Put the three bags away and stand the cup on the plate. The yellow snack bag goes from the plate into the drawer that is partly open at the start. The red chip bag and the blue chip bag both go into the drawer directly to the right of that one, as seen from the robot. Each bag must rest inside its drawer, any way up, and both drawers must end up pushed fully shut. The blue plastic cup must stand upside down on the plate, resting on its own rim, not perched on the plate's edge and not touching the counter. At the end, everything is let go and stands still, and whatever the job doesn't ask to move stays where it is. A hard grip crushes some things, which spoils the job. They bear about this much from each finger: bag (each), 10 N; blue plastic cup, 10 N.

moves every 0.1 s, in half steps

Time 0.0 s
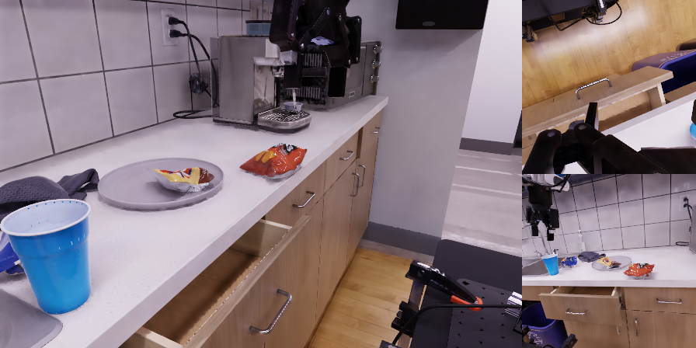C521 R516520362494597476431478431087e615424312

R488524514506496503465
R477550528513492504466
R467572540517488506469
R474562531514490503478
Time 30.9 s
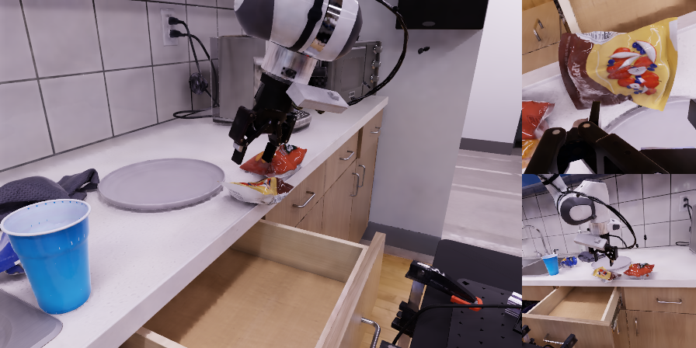C521 R495561417464593503434476429082e571427345

R548486490492536538500
R544488491492534538500
R540492492489534538500
R536496491489534538500
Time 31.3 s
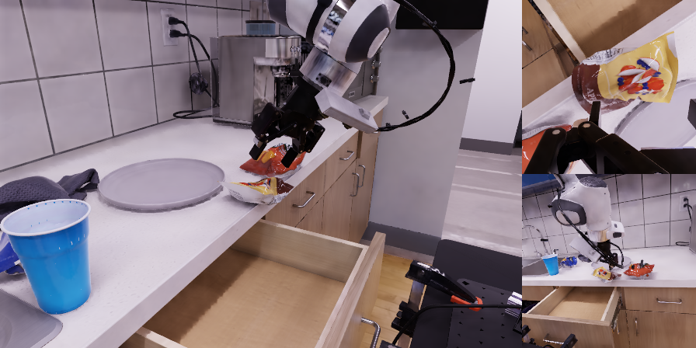C521 R503560416448585507427460444082e576425343

R528500489487532541500
R521500488484530544500
R519502490484530544500
R519502493484530546500
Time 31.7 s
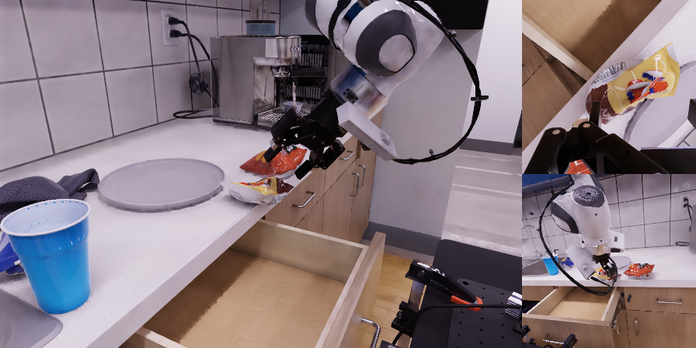C521 R508562414436576510428445459082e578425343

R517504495484530546500
R516506496484530546500
R516512499482530545500
R514518500482532545500
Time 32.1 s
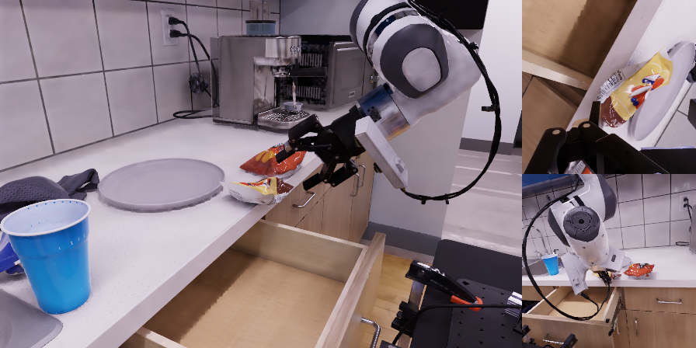C521 R512564411422560516438425477082e580425345

R514524503482532545500
R515530505481532544500
R515532507481532544500
R517534509481532544500
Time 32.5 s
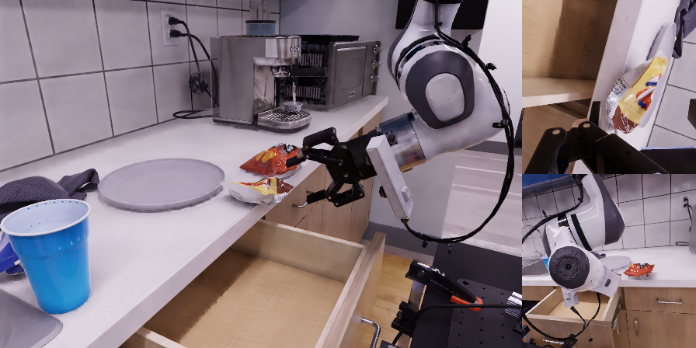C521 R514566409414546522451413493082e580427351

R504536516481532544500
R493540521482532542500
R468536531488524531500
R451530536493516518500
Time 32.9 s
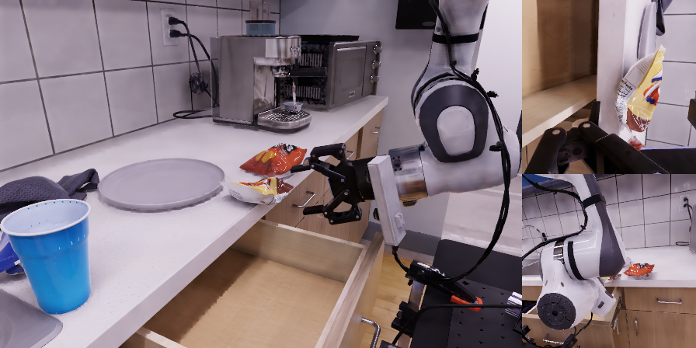C521 R514571409410531532470405509082e575433362

R441522540497508511500
R450512537500504506500
R453508535
R458510529
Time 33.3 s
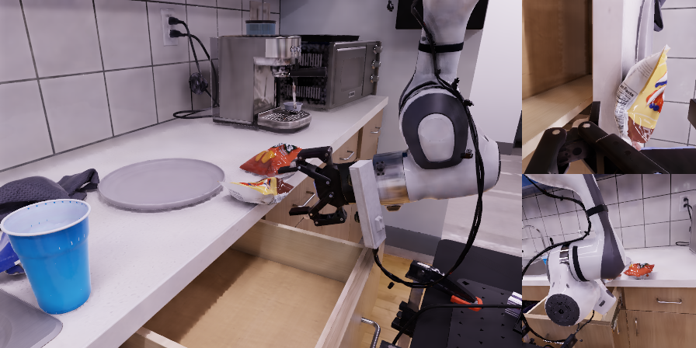C521 R508571412410528534473404509082e571436365

R460512528
R463514525
R467516523
R470516524
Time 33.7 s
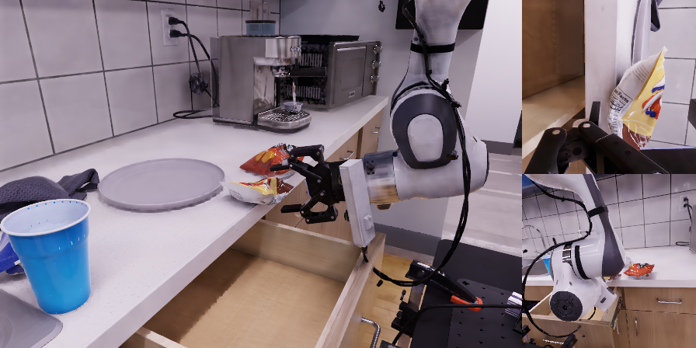C521 R504571413410527534474404508082e570436365

R470516524
R470516524
R471516522
R474516519
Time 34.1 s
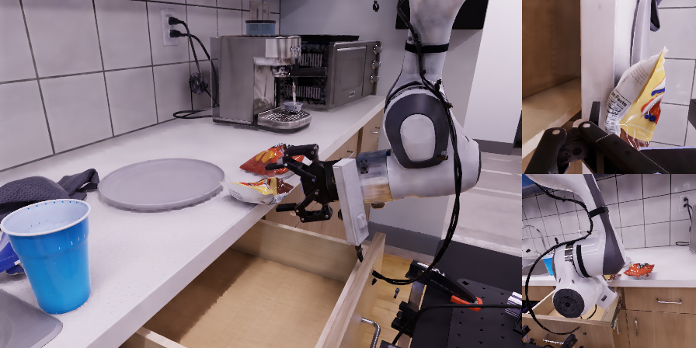C521 R502571414410527534474404507082e569437365

R480518517
R483518517
R486516517494502500500
R486516517
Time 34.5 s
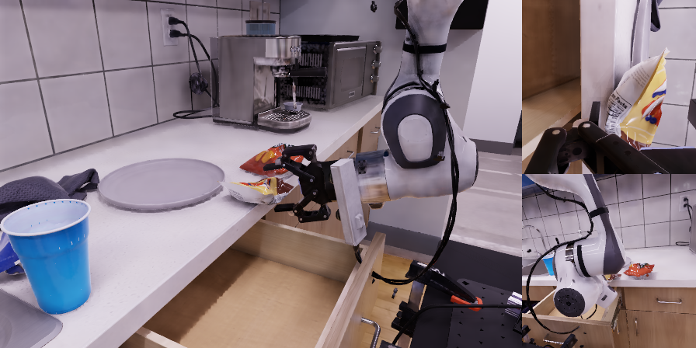C521 R502571414410527534474404508082e569437365

R486516517
R488514514
R493512510
R498508507
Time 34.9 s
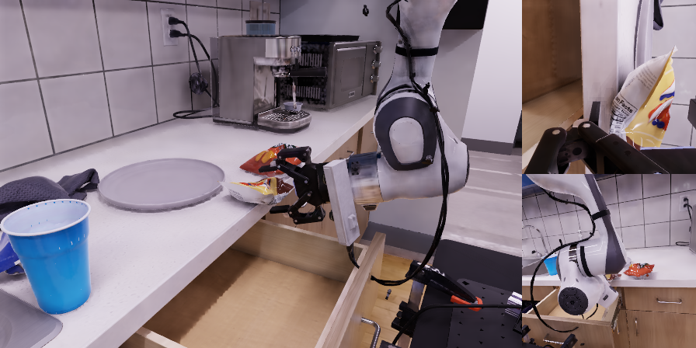C521 R499573416410528534474404510082e567439366

R504502504
R506498503
R506496500
R503494497
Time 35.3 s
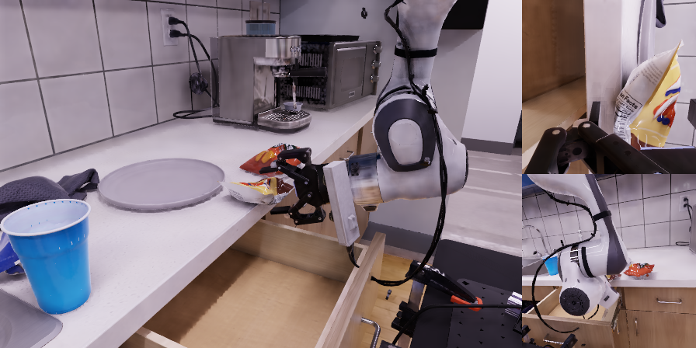C521 R500574417410528534474404510082e566439367

R500494497
R499494496
R500494497
R500494497
R501494499
R501494499
R501494499
R501494499
R503494497
R503496497
R503498497
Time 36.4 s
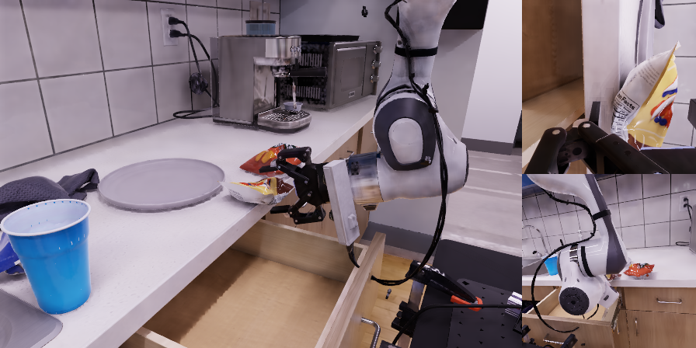C521 R500573416410528534474404510082e566439366

hold
hold
hold
hold
R500500500500500500461
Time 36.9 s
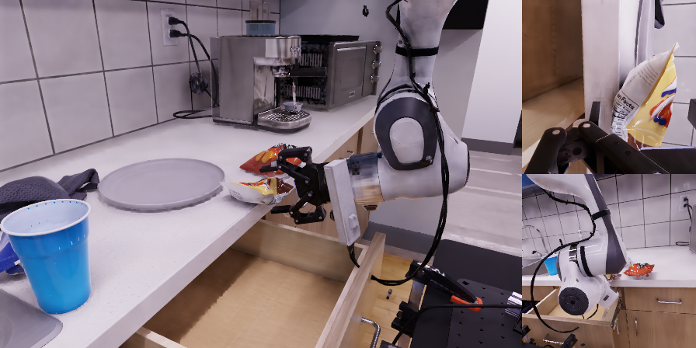C521 R500573416410528534474404510082e567439366

R500500500500500500461
R500500500500500500464
R500500500500500500473
R500500500500500500482
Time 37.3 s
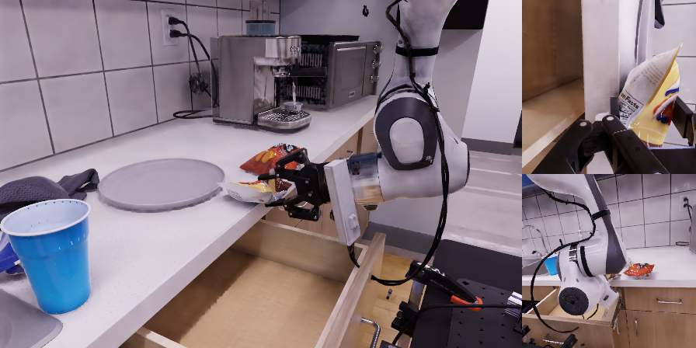C521 R500573416410528534474404510047e567439366

R500500500500500500491
hold
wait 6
R500486500
R500472500
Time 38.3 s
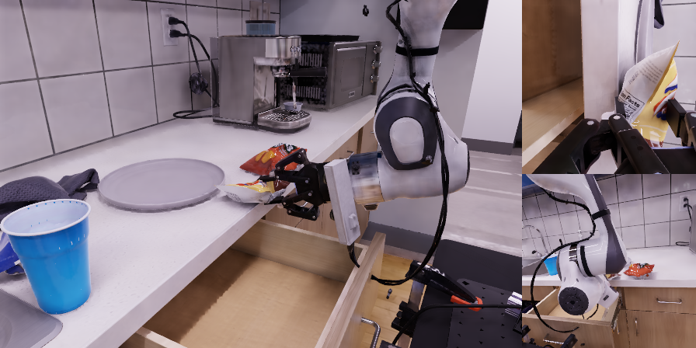C521 R500572416410528534474404510042e567438365

R500456500
R500444500
R500438497
R500434494
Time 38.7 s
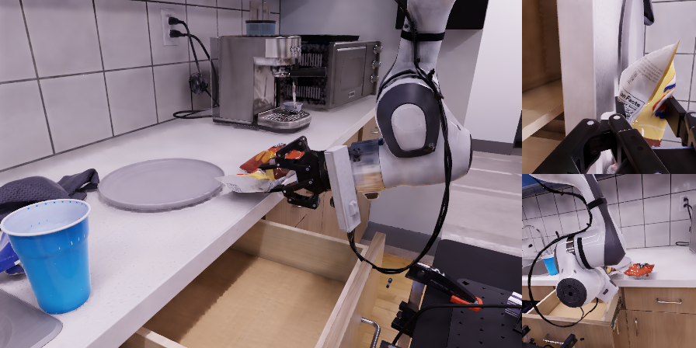C521 R500567417410527535475404510042e570435362

R497452491
R499470490
R499486490
R497498491
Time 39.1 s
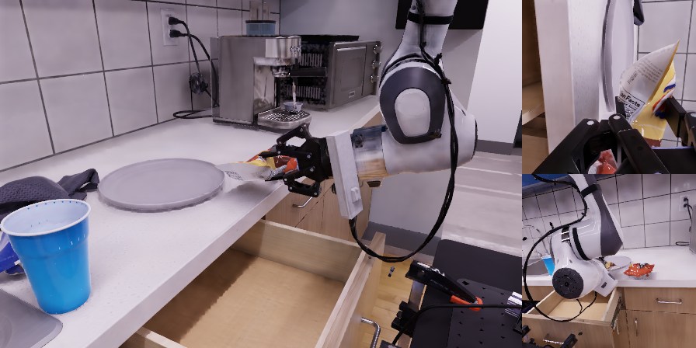C521 R500561417410527536475404510042e573431357

R496502493
R496502496
R494500497
hold
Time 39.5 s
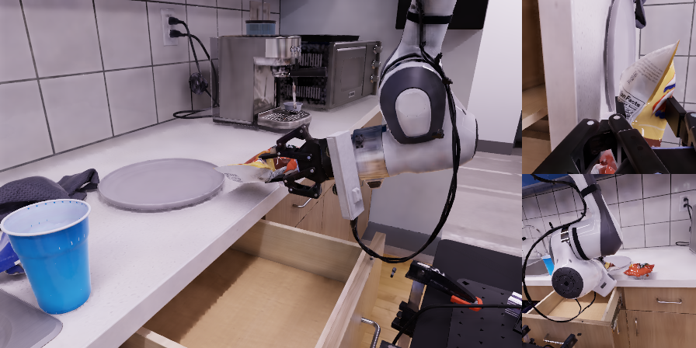C521 R500561416410528534474404510042e573431356

R497498503
R499498504
R499500504
R499500504
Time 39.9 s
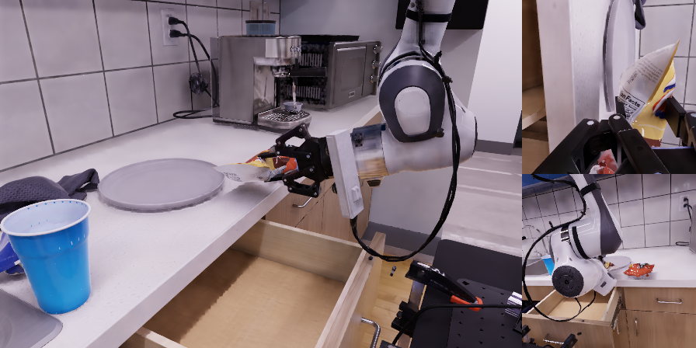C521 R500561416410528534474404510042e574430356

R500502503
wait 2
R516502476499486490500
R531502451498474480500
R546496433498464474500
R552486425498460472500
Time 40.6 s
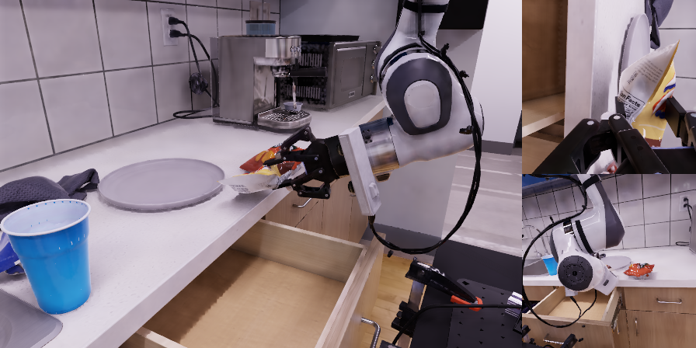C521 R503563411410536523465407508042e575429354

R557480415498460472500
R558480410498460472500
R554488406498460472495
R551498406498462469495
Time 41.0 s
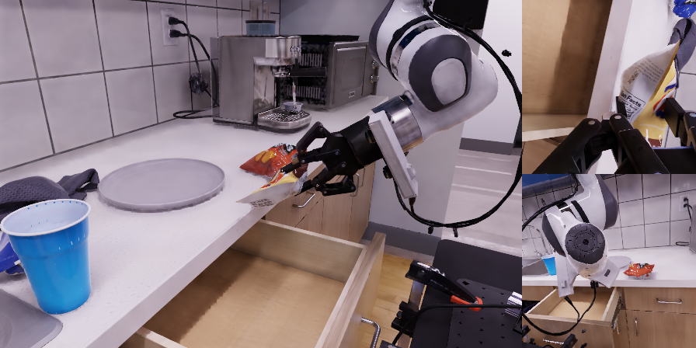C521 R512562399415553500447415498039e582425345

R531528417499472467500
R513556427499480465500
R498570435499486467500
R488586442498490469500
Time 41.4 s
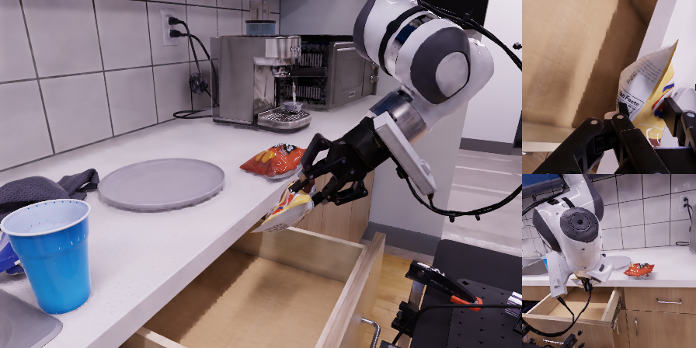C521 R515567392425565493435424492037e584423341

R482596453498494469500
R479608461501498469500
R479592473499500476500
R476592478500498480500
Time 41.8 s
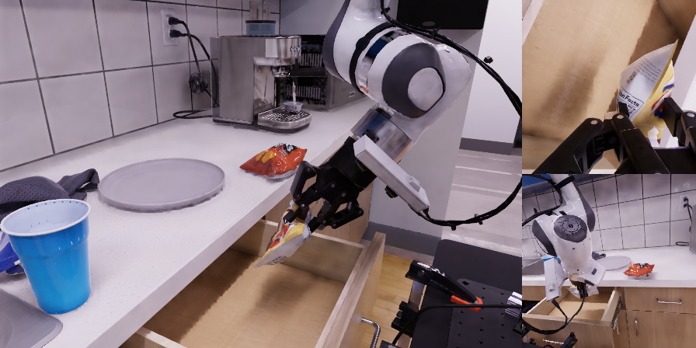C521 R513578386436577492424436491037e575426344

R478588485500498483500
R480584491502498484500
R482578490502498487500
R483570488502496490500
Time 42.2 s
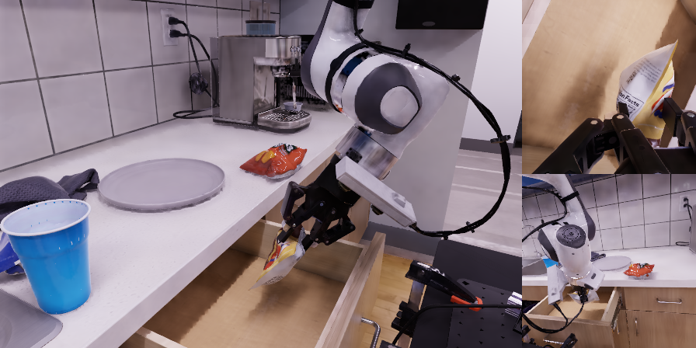C521 R511587385442581493419442491037e567430349

R486558488502496493500
R487550490
R489544491
R492540491
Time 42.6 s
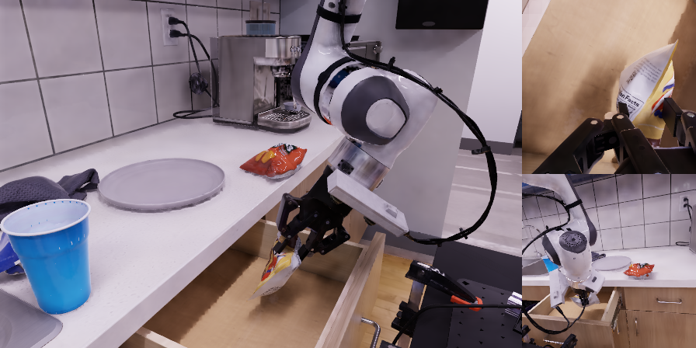C521 R510591385444583493418444491037e563433352

R493540490
R493540490
R492538489
R492532489500498500520
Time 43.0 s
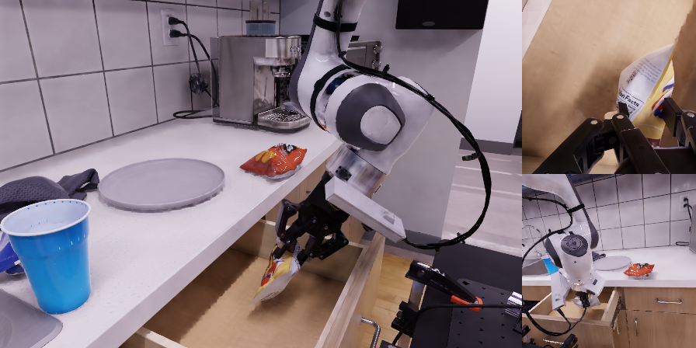C521 R510594386445583493417444491037e560435354

R492526489500498500520
R493520487501498501517
R495518486501498501508
R497518486
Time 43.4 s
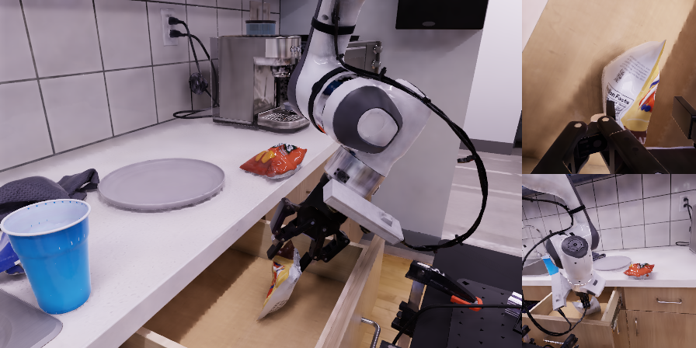C521 R509595386445583493417444491057e559436355

R497518486
R497516486
R496512490
R496506496
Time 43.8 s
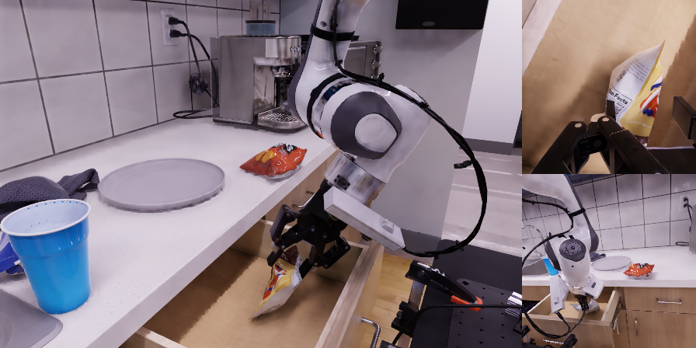C521 R509597384445583493417445490057e558437355

hold
R499498504
R499496504
R500496503
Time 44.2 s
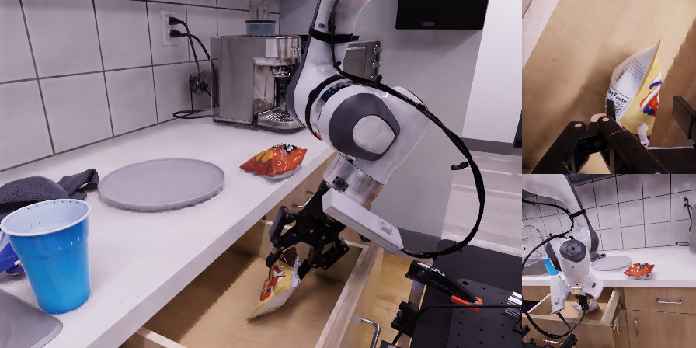C521 R509598384445583493417445489057e558437356

R501496501
hold
hold
hold
R499496499
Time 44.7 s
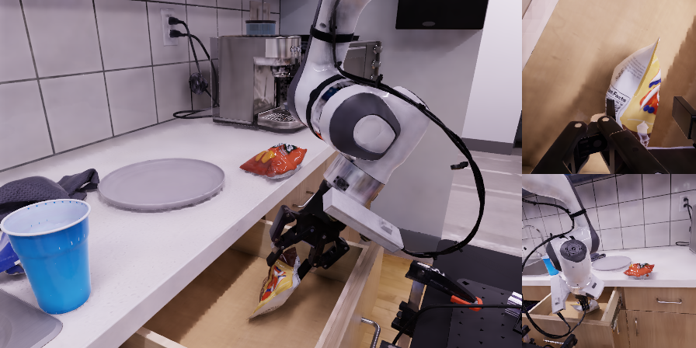C521 R509598385445583493417445490057e558437356

R497496497
R500498497
R500498497
hold
R511480500
R524464502
R530430505500492494500
R531398506502484490500
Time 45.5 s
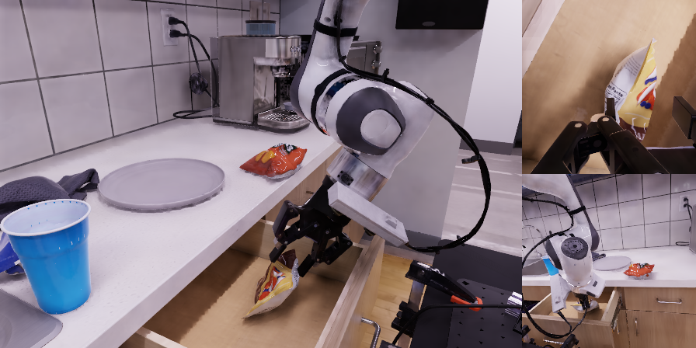C521 R510595385445583491418445487057e561434354

R525368509502476484500
R521348510505472479500
R517380506506482483500
R517420503507492487500
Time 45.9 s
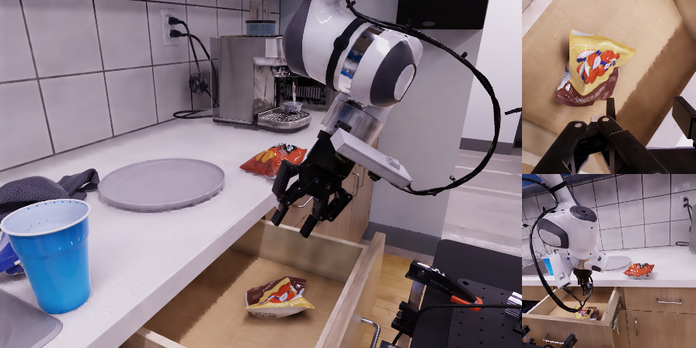C521 R511577387452586484418450474057e573426344

R520462498506500492500
R520490495503502492500
R516502499500504492500
R511504503500504492500
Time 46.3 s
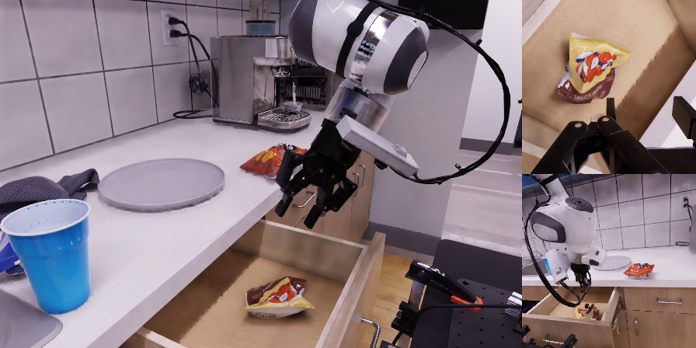C521 R513574386453587484417451473057e577424340

R508502506502504493500
R506500506503504494500
hold
hold
